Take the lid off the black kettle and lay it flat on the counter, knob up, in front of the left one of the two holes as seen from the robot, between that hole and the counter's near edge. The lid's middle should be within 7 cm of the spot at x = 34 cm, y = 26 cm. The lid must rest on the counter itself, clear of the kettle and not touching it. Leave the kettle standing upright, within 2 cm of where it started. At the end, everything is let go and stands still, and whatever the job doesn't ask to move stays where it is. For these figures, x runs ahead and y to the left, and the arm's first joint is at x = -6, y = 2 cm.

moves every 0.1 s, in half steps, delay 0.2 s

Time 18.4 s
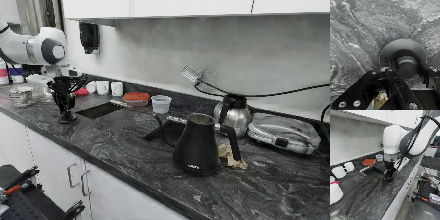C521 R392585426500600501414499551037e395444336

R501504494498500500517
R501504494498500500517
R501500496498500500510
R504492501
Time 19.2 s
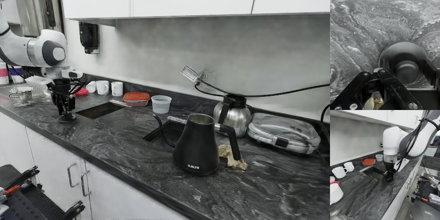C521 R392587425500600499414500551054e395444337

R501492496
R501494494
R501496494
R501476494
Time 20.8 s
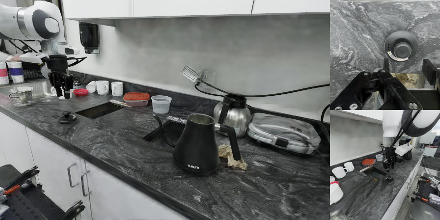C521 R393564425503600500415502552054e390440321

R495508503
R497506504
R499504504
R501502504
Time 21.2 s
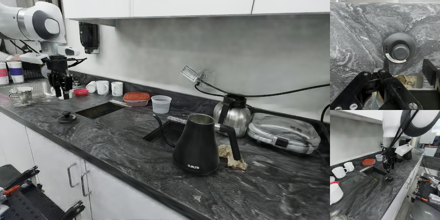C521 R392565425500600500414501551054e390440321

R501500506
R501498506
R501498506
R501498504
hold
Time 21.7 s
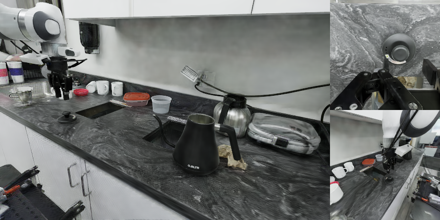C521 R392565425500600499414500551054e390441322

hold
hold
hold
hold
hold
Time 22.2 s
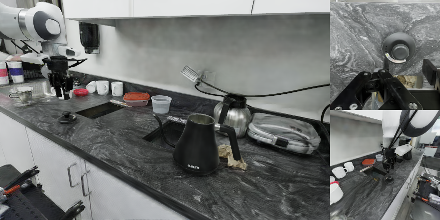C521 R392565425500600500414500551054e390441322

hold
hold
hold
hold
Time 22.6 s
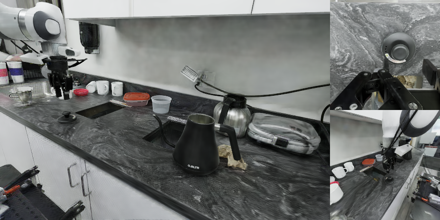C521 R392565425500600500414500551054e390441322

hold
hold
hold
hold
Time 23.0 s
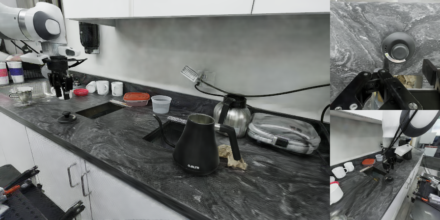C521 R392565425500600500414500551054e390441322

done
